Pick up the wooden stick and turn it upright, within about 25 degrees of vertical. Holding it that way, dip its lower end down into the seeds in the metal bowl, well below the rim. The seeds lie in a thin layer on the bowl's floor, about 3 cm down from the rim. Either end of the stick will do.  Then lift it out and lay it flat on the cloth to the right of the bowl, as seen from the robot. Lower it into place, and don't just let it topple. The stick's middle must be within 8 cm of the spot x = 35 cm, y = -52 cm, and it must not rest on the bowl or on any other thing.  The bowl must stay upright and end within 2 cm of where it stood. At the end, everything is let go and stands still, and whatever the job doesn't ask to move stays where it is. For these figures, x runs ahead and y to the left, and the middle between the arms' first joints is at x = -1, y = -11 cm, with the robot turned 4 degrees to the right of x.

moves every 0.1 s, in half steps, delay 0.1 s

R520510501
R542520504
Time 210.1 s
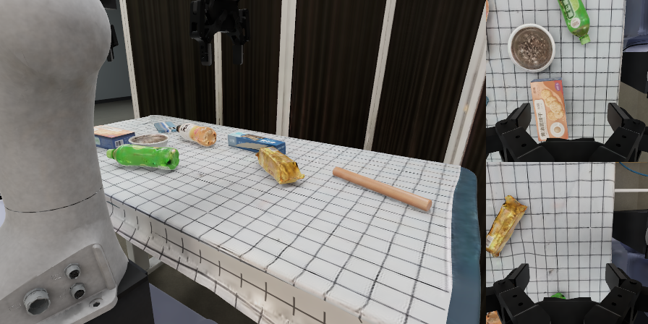C520 R490504402500600499439500420085e417418308 L389504479502600498441500420085e317418385

R581538505497504497500
R616558506491506494500
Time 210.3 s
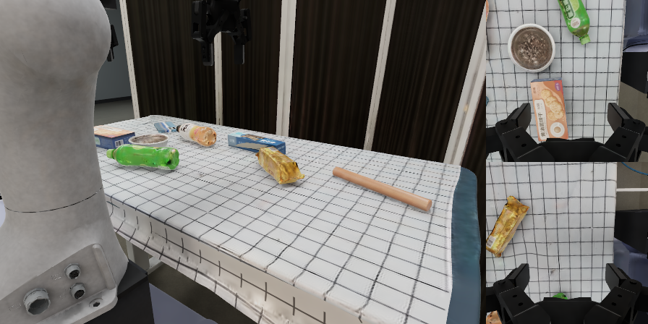C520 R494505402502600501438502421085e418417311 L389504479502600498441500420085e317418385

R649574505485510492500
R664584509482512491500
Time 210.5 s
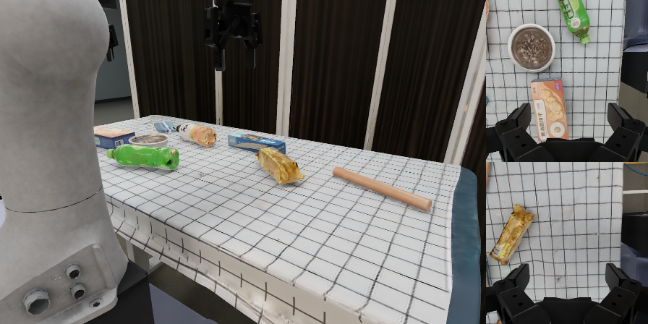C520 R500508402504600499436502423085e421415315 L389504479502600498441500420085e317418385

R674588513480514491500
R677588516480516491500
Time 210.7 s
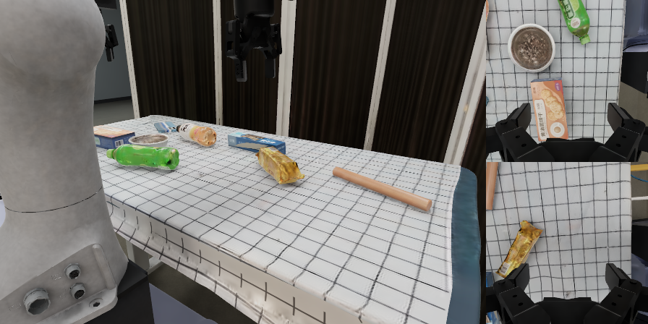C520 R512513402507600496434501425085e428412324 L389504479502600498441500420085e317418385

R677588518480518489500
R675586518481518487500
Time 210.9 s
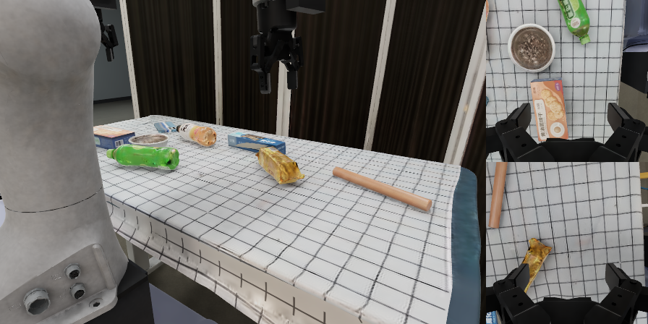C520 R524519403509599491431500428085e437410334 L389504479502600498441500420085e317418385

R675586518481518487500
R673584517481520487500
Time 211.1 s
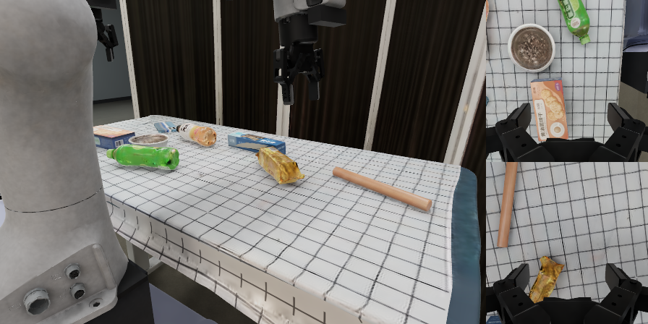C520 R536525404512598487428500431085e447411342 L389504479502600498441500420085e317418385

R675584516481520487500
R677586516481520485500
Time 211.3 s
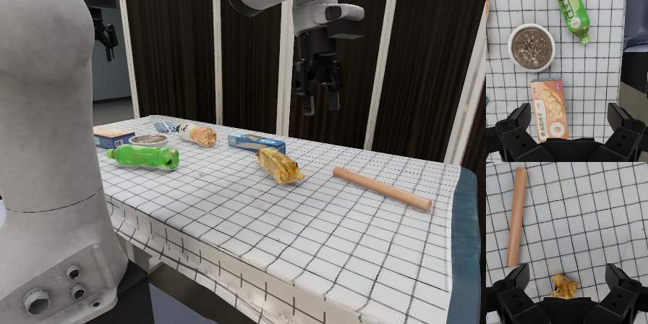C520 R547530405514597482424499434085e456413350 L389504479502600498441500420085e317418385

R675594516483518486500
R671602517485516486500
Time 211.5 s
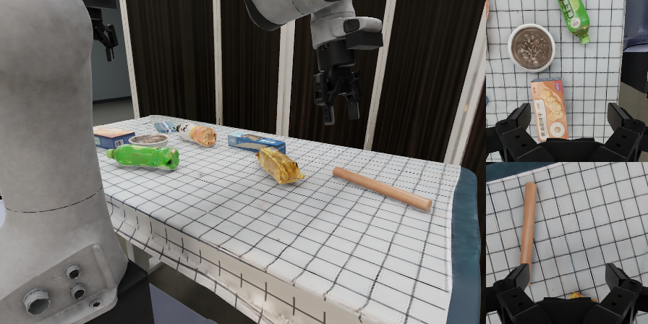C520 R559536405516596478421499438085e465418357 L389504479502600498441500420085e317418385

R647610515488510489500
R625614512492506492500
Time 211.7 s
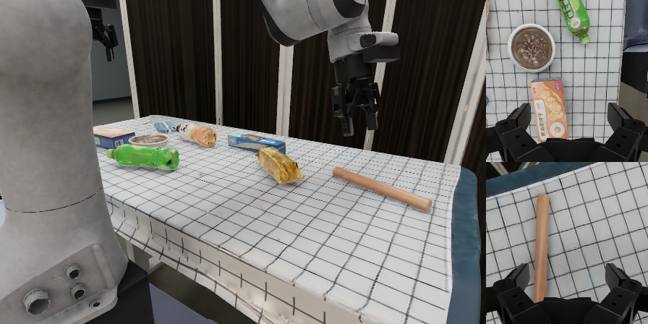C520 R571545407518595474419499441085e475425365 L389504479502600498441500420085e317418385

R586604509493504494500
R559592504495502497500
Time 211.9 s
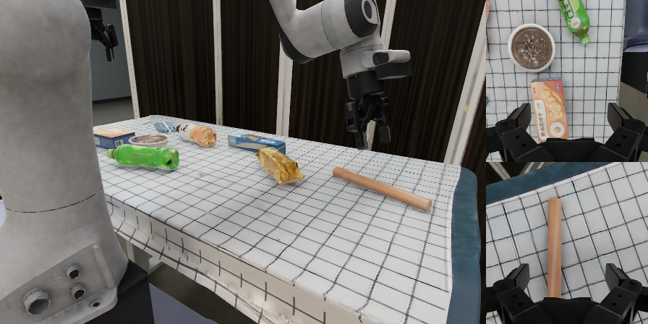C520 R577553407518595473419499442085e481430369 L389504479502600498441500420085e317418385

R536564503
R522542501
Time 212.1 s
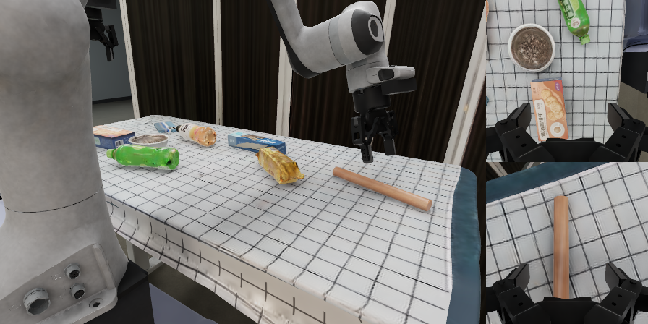C520 R578557407518595473419498442085e484433371 L389504479502600498441500420085e317418385

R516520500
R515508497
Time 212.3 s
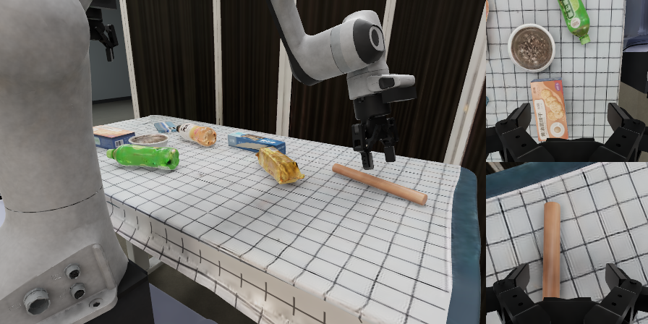C520 R579560408517595472419498442085e485435372 L389504479502600498441500420085e317418385

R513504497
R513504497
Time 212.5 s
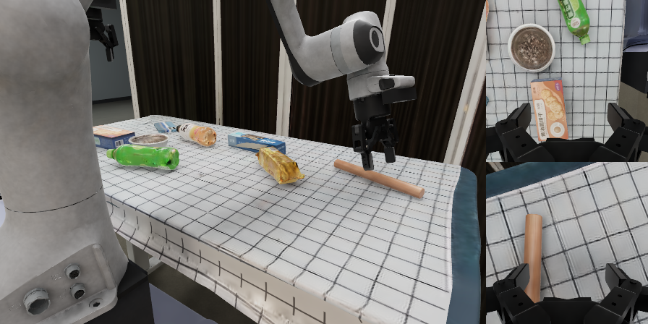C520 R579559408518595473419498442085e485435372 L389504479502600498441500420085e317418385

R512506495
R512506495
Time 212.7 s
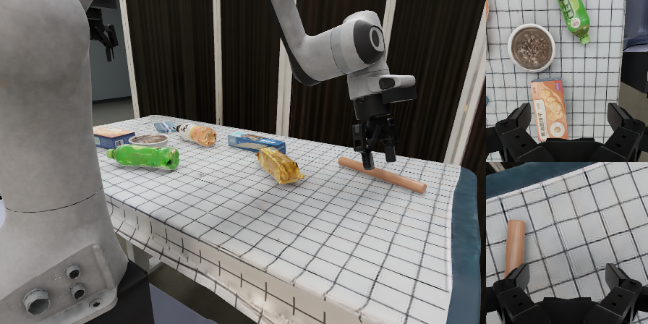C520 R579559408518594472419499442085e485435372 L389504479502600498441500420085e317418385

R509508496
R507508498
